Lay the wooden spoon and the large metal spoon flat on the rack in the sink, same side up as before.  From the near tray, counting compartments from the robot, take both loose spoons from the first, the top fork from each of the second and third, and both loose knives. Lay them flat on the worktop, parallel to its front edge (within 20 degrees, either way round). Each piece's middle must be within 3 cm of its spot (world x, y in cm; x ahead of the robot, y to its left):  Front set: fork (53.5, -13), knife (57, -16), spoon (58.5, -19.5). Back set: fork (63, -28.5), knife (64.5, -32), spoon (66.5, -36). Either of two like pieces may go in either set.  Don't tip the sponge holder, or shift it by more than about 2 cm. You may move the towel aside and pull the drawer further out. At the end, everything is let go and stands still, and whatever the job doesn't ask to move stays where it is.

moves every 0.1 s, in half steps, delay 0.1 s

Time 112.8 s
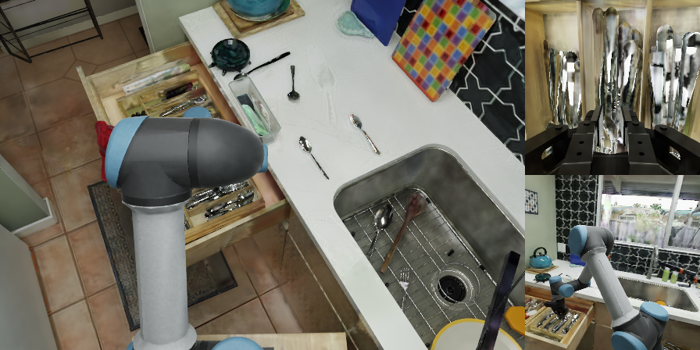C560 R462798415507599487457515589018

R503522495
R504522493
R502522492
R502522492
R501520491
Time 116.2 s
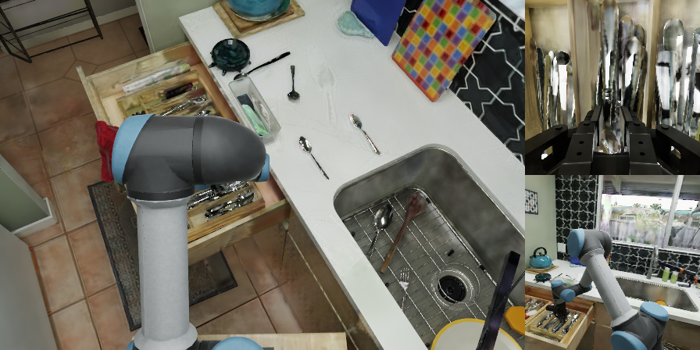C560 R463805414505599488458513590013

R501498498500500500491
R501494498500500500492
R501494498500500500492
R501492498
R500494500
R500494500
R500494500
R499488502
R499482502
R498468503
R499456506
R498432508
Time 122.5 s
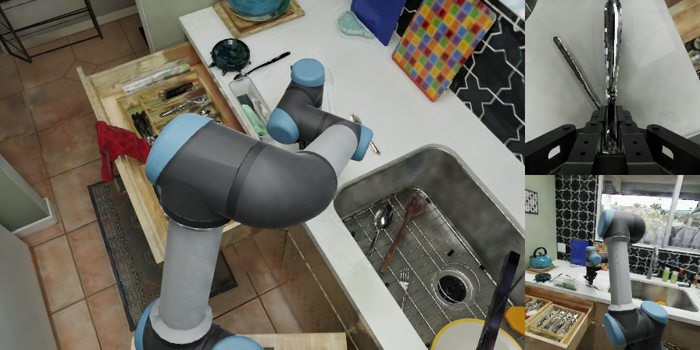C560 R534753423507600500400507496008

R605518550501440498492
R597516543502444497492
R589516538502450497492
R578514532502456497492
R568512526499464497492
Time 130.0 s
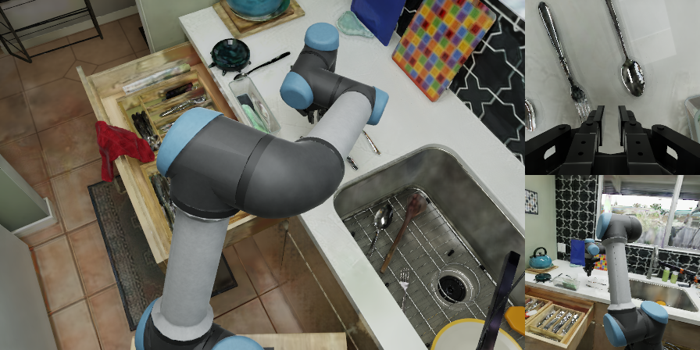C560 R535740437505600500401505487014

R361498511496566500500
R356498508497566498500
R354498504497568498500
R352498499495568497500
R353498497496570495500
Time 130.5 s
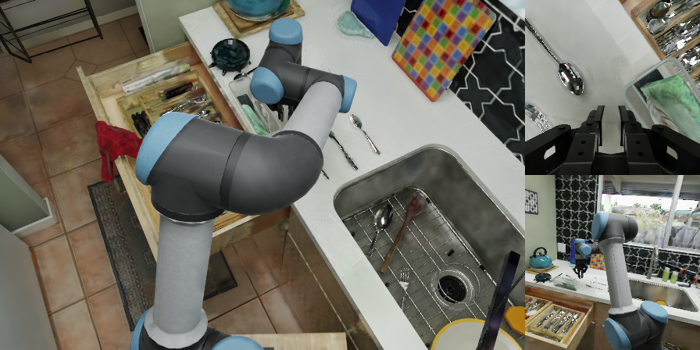C560 R514741438505600496402505521014

R354496491496570495500
R358496488495568492500
R362494486495566492500
R367494482496564491500
R374494481496560491500
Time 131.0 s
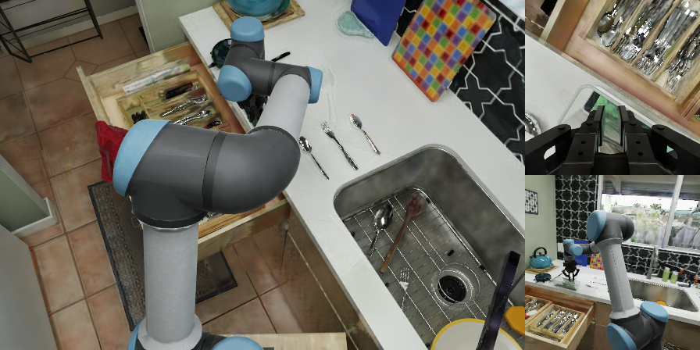C560 R491741436505599491418509557014

R380494478498558492500
R389494479498554492500
R399494478498550492500
R410492479498544492500
R421492481498538492500
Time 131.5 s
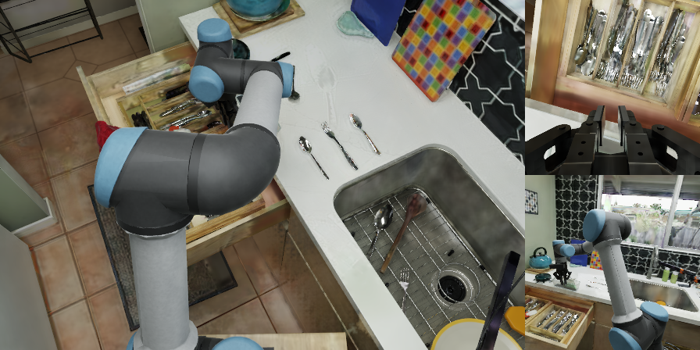C560 R474742433506599487439514578014

R433492484500532493500
R447492487500524493500
R461492491500518496500
R475492495500510496500
R486492496501506498500
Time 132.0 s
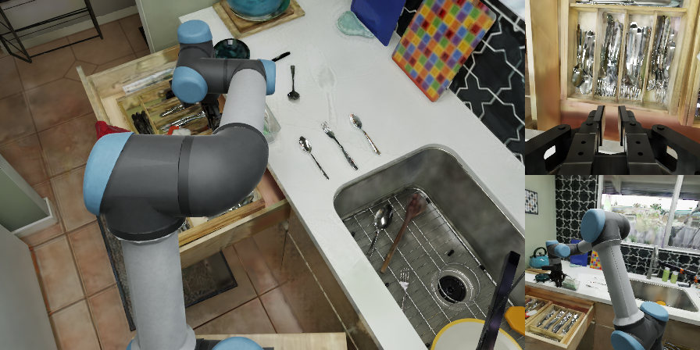C560 R466742431507599486450516585014

R493492500
R496492500
R497492501
R497492501
R497492501
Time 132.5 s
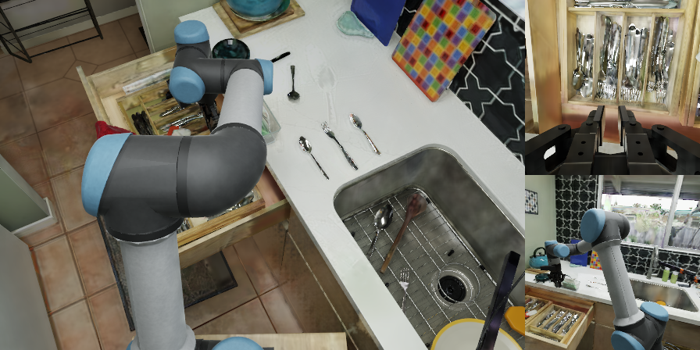C560 R465741431507599486452516586014

R499494502
R500496500
hold
hold
hold
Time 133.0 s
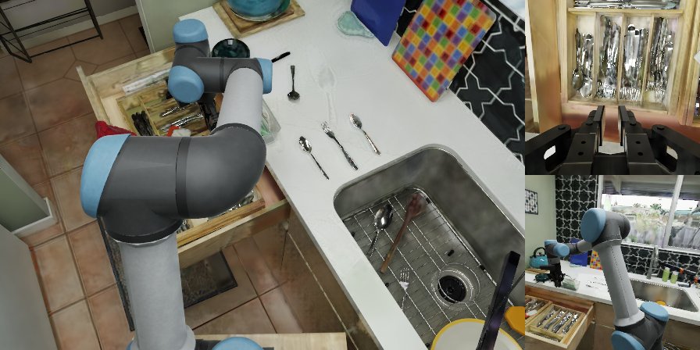C560 R464740431507599486452516586014

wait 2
R500528504498500499500
R495592516493500496500
R489682523488500493500
R482774522481500489500
R483740518484500491500
R482776503481500489500
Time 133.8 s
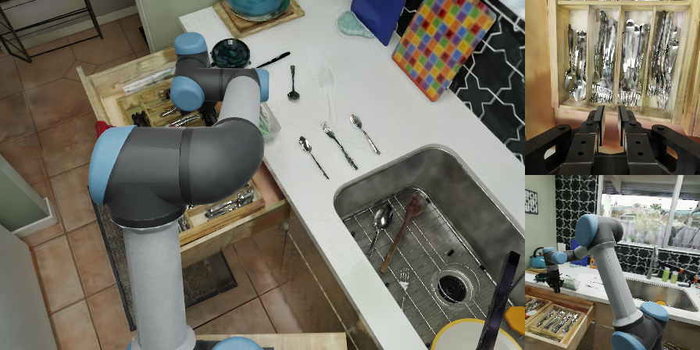C560 R463762434510598481452521585014

R486706496486500492500
R486716485486500492500
R488686481488500493500
R491640483491500495500
R494594487493500496500
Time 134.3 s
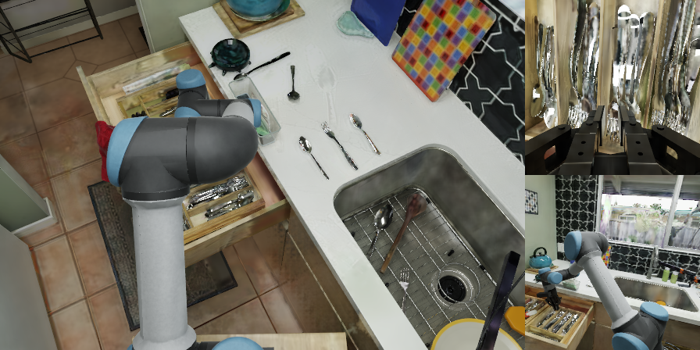C560 R461793433514596475453529583014

R496556491
R497532494
R498518496
R499512497
R498508499
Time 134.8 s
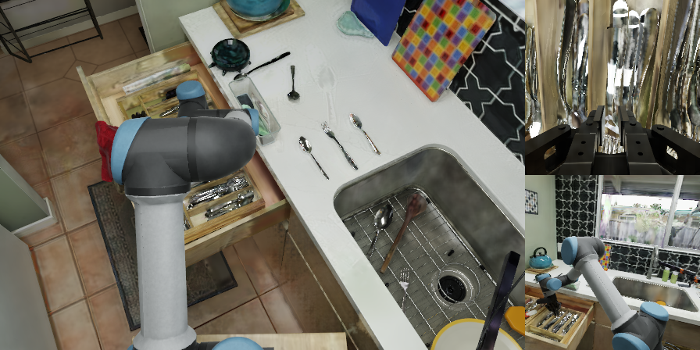C560 R461799432516595473453531583014

R500506500
hold
hold
hold
hold
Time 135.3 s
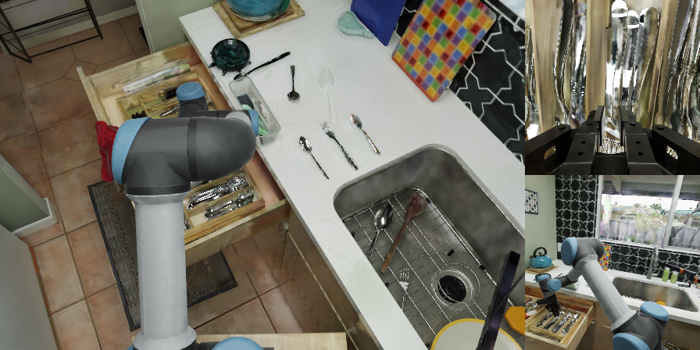C560 R461800432516595473454531583014

hold
R498504499505502503500
R491514495514502508500
R487522490524502514500
R486522489526502515500
R489514491522502513500
R492506493516500509500
R497500498509500505500
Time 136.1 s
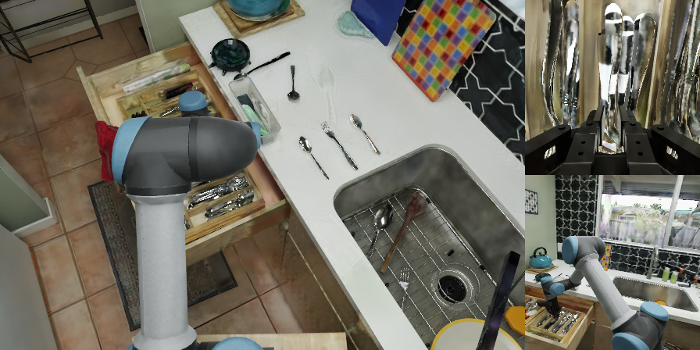C560 R459804430510598482453521586014

R498496499
R499494502
R501494503
R501494503
R502494501
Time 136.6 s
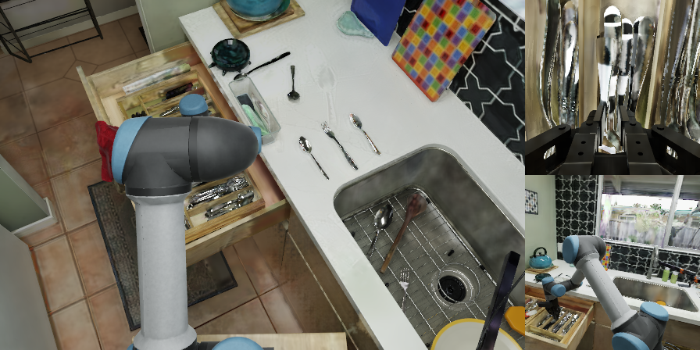C560 R459804430509598485453518586014

hold
hold
hold
hold
hold
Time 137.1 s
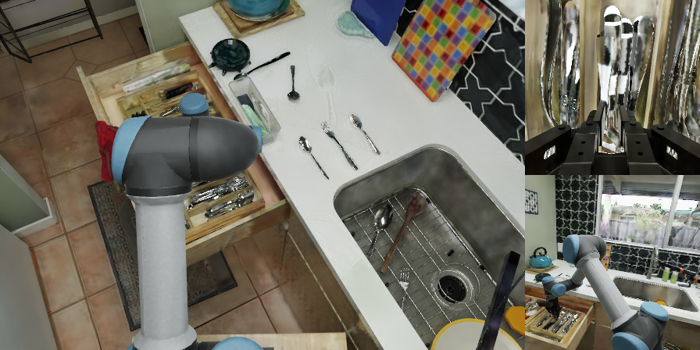C560 R459803430508599485453517586014

R498504499
R498506499
R499508497
R501510498
R501512498
R499512497
R499512497
R499514497
R500514496
R500514496
R502514497
R502514497
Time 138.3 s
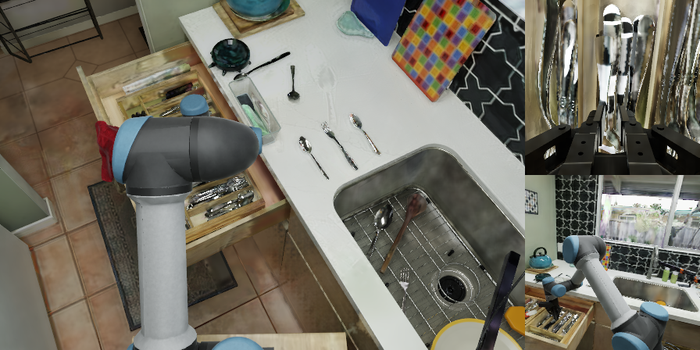C560 R459804430508599485453517586014

R502514497
R502512497
R502512497
R502510497
R502510497
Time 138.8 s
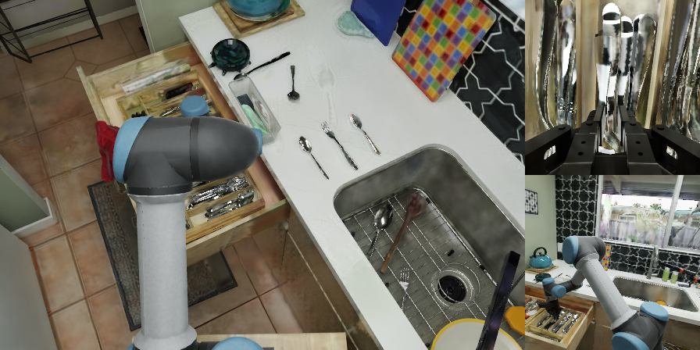C560 R459806430508599485453517586014

R502508497
R501508498
R499506497
R501506498
R501504498
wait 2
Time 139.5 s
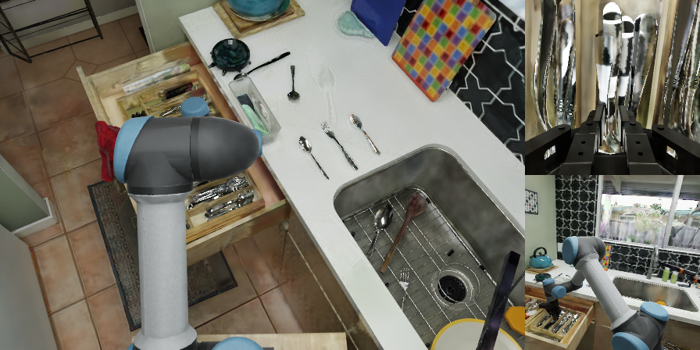C560 R459807429508598485453518586014

hold
R500500500500500500486
R500500500500500500486
R500500500500500500486
hold
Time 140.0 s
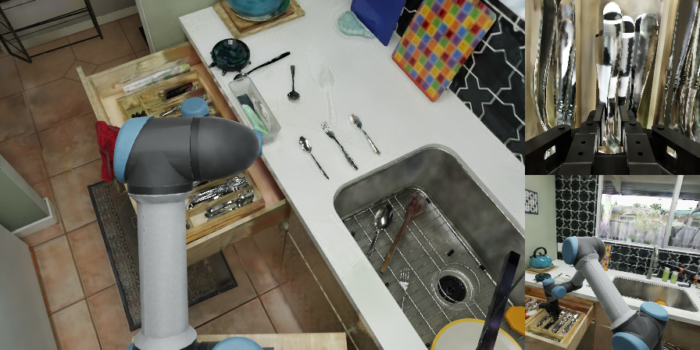C560 R459807429508598485453518586009

R500498500500500500491
R500498500500500500491
R500498500500500500491
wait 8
R500492500
R499486502
R498472503
R496460507
R496438507
R496418507
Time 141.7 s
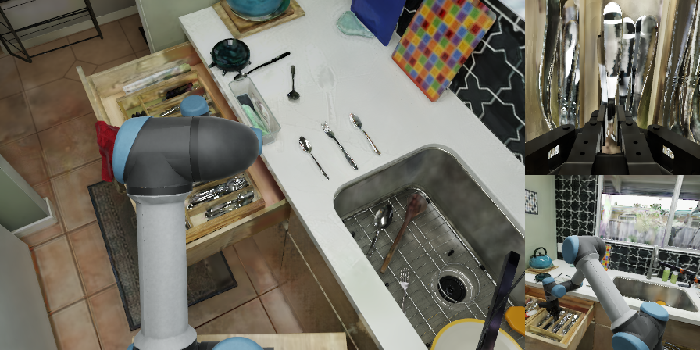C560 R459804429509598484453518586009

R501390503
R505366496
R522360467
R540358440
R560370410503500502491
